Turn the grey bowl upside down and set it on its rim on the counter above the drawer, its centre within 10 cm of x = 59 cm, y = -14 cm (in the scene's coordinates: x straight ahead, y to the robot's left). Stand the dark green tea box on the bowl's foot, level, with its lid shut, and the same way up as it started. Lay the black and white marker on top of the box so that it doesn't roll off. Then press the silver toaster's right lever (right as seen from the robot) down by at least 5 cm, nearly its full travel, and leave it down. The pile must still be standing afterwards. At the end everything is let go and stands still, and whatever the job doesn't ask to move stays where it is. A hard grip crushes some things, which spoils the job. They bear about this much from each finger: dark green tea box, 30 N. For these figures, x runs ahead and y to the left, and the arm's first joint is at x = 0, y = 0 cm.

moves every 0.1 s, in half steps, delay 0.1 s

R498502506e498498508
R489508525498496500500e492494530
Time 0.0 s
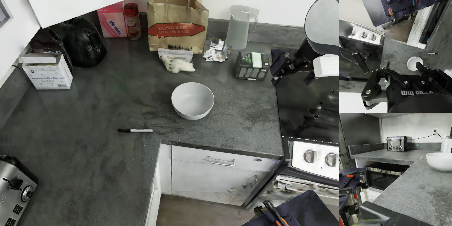C554 R581625362491599506401492490088e593552238

R475520553498492500500e483490563
R457534588496486502500e471488603
R440552621496480504500e458490644
R424574646494476504500e447500677
R413600664492472504500e437516703
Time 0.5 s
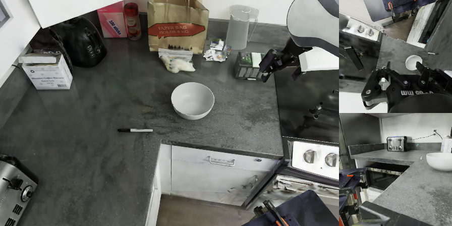C554 R575630372490599505402491484088e590551249

R405624669490470503500e430536717
R401644669490470505500e428558719
R403660659492470506500e429578709
R406666643494472506500e430592691
R413660624494474506500e435600665
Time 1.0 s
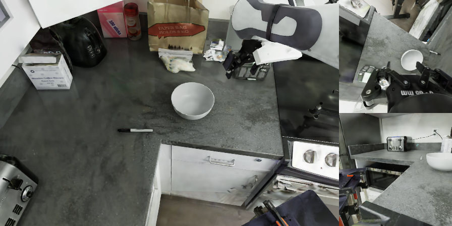C554 R557655397488599497406488468088e579557283

R425644602496478506500e445598637
R442616581498482506500e456586606
R459576560500486504500e470564571
R476536541502492504500e484538541
R487508527502494504500
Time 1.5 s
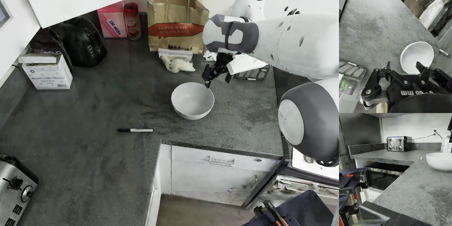C554 R546680411487599492411485458088e570571304

R491494518
R493492512
R496494508
R496498504
hold
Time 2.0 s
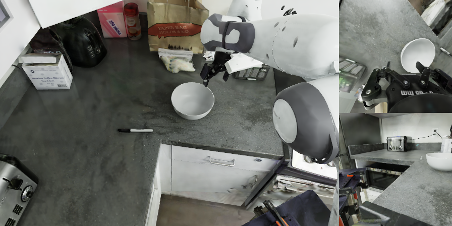C554 R544680414486599493412484456088e569573306

hold
hold
hold
hold
hold
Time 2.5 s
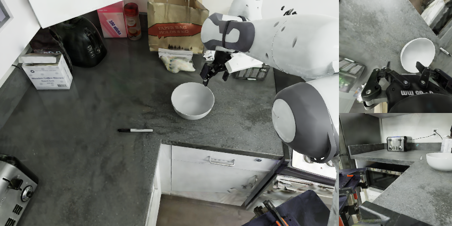C554 R544681414485599492412483456088e569574307

hold
hold
hold
R500506500500502500460
R498514498500502500460
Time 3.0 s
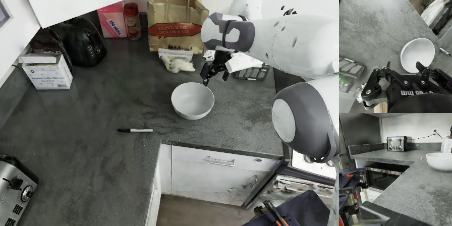C554 R544681414485599492412483456087e569574307

R496532498500502500460
R494544498500500500469
R492548500502500500478
R490546501504500498488
R490540503
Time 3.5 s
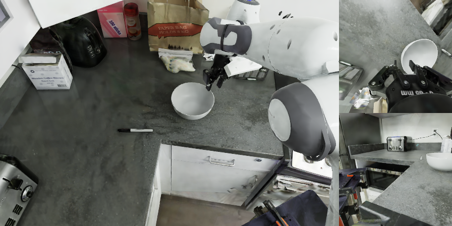C554 R544686413485598490412482456046e569576308

R488532501
R488526501
R488522499
R490522499
R490522499
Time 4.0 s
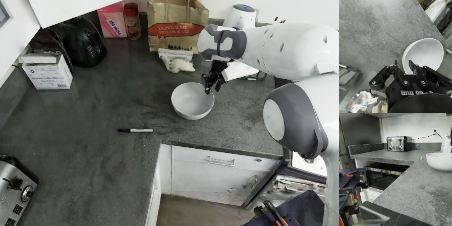C554 R543691413486599490412483456045e568578310

R490520497
R490514497
R492510498
R492506500
R492504500
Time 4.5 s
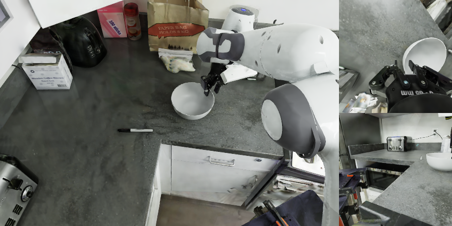C554 R543693413486599490412483456045e567579311

R492504500
R492504500
R494504496
R496502494
R498498494
R500494496
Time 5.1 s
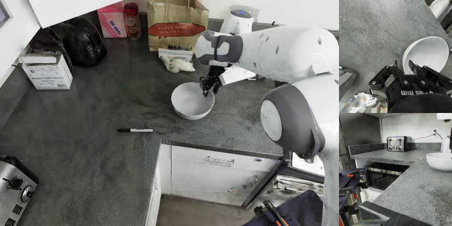C554 R542695413486599492412484456045e567579311

R502492496
R502492496
R502494498
hold
hold
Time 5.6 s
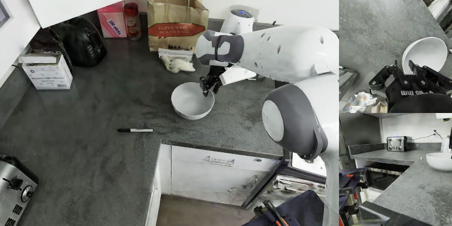C554 R542694413486599493412484456045e567578310

hold
hold
R500502500500500500460
R500502500500500500460
R500502500500500500460
R500502502500500500467
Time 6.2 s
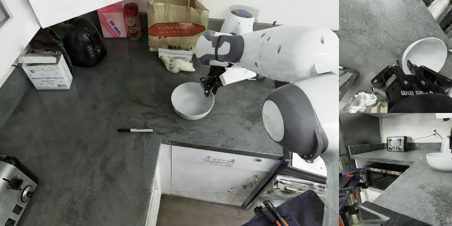C554 R542694413486599492412484456028e567578310

R500500502500500500476
R500500502500500500486
R500500502500500500495
hold
hold
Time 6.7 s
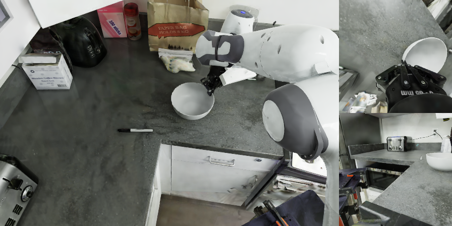C554 R542694413486599493412484456003e567577309

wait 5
R502484502502500498497
R502468502504500494497
R506440498509500482497
R510414495514500471497
R513412483520500459497
R516420469523500453497
R520434459527500449497
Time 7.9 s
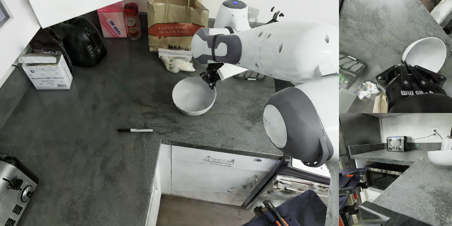C554 R543684414499600500412499453003e565573305

R526442455527500449497
R528446457529500451497
R530446460529500451497
R530446462530498454497
R528446461530496454497
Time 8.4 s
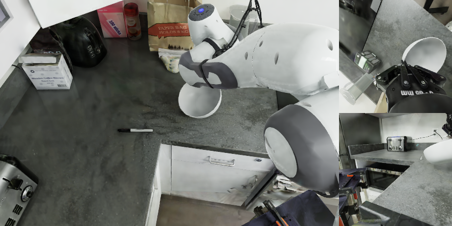C554 R547674409532594516418535454003e561566293

R526450463532494456497
R526452463532492456497
R526454461532492458497
R528454461532490458497
R528454463534488458497
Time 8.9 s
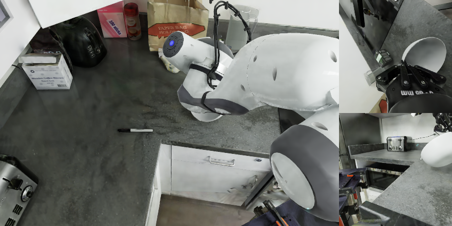C554 R550668404555576535436565459003e559562285

R526456465534486458497
R526458467534486458497
R524458467536484460497
R522460471536484460497
R521460475538482460497
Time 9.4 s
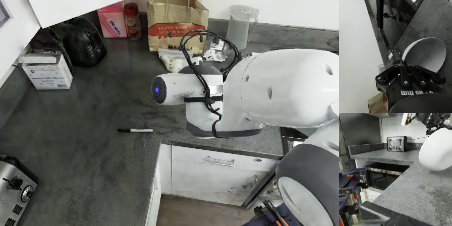C554 R554664398568549554462587469003e558560280

R521464481540482462497
R519468485542482462497
R519476491542482462497
R516484497544480462497
R514490503546478462497
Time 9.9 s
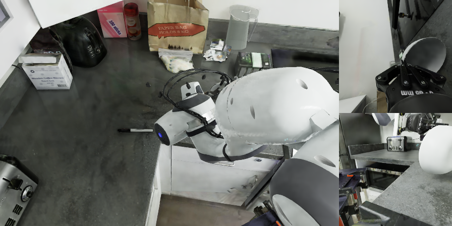C554 R559661394570519568487598486003e554561278

R512494507546478464497
R508498508546478464497
R501498510546478464497
R494502508544480468497
R486506505542482470497
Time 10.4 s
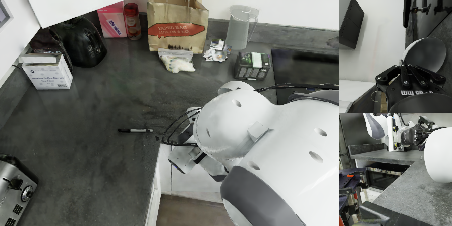C554 R564664393564487576509599509003e541570282

R474510501539484474497
R464514498535486476497
R458520494533490480497
R459524488533494482497
R462514490514494497497
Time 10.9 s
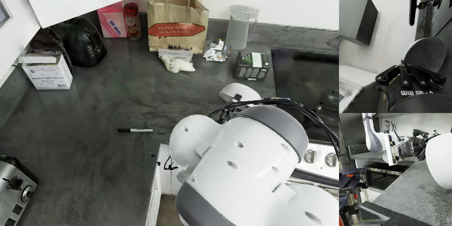C554 R563669390555465575523593527003e528584285

R468510494493496512497
R474508497475496527514
R478508493462498536500
R479512487454498542510
R477500479452498538500
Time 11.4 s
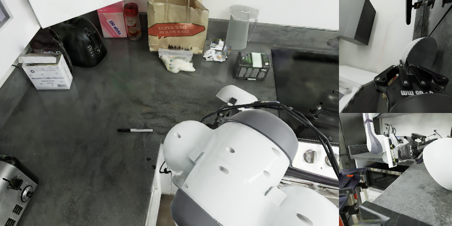C554 R559673389557472577518596522015e527584284

R475500475452496538511
R476506471452496538513
R478522469450494537531
R482522471452496536522
R487526477454496534540
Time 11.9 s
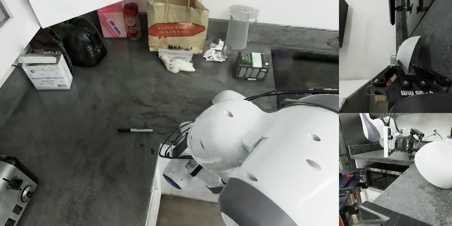C554 R555678385559508580496600493032e542568279

R491532481456498532534
R497538490460498528540
R500542494465500526535
R500542498471500522527
R502542502475500519518
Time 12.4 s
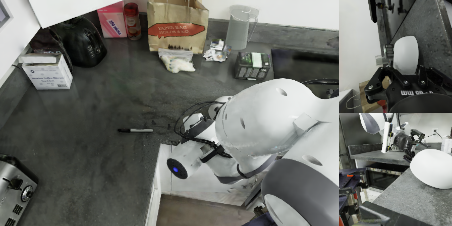C554 R554687382554539575478592468074e553562279

R498532502479500515509
R494524504483500511500
R486512497487500509500
R478502491490498507500
R475494485490498505500
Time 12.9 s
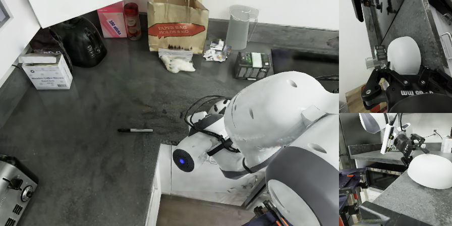C554 R554694380550552569470585458088e555562281

R473486481492498506500
R473476477490498507500
R474472471487498509500
R476466467485498511500
R476462465483498513500
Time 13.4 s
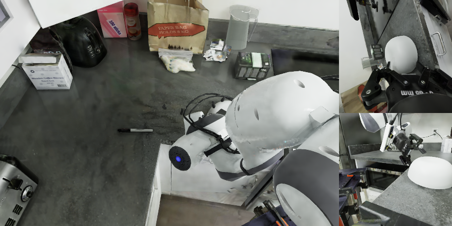C554 R549694377548558566466581453088e558560279

R476454461479498515500
R474446459475498519500
R484454467481498515500
R493466480489498509500
R501480486494498506500
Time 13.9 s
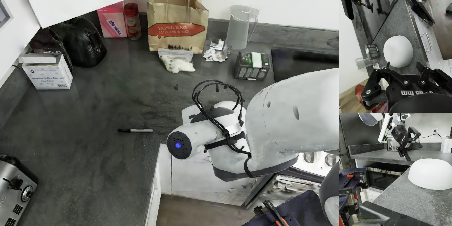C554 R545688371543569559460573444088e566556274

R503490490
R502494494
R502494496
R502492498
R500492498
